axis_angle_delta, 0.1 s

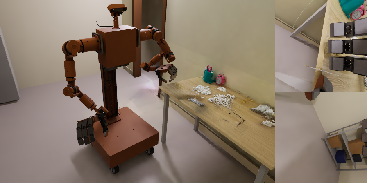R 505 -446 16, 58 15 -80, -16 98 6, 114, tips -129 -30 147, -226 -162 111, -205 -196 107, -176 -221 95. L 139 532 30, 18 13 -97, 48 85 20, 26, tips -134 65 124, -122 95 122, -98 121 123, -74 145 110. Base. Camera 1590 -904 987, -72 51 -47, 58 81 0

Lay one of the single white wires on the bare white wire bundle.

right position: 0.0 0.0 0.0; rotation: -0.46 0.88 -0.15 0.1; thumb: 0.0 0.0 0.0; index: 0.1 0.0 0.0; middle: 0.1 0.0 0.1
left position: -1.4 0.4 -1.5; rotation: 0.05 0.13 0.99 1.7; gripper: 2.4; thumb: 0.0 0.1 -0.1; index: 0.1 -0.1 -0.1; middle: 0.2 -0.2 -0.1; ring: 0.1 -0.1 -0.1
base: 0.0 0.0 0.0
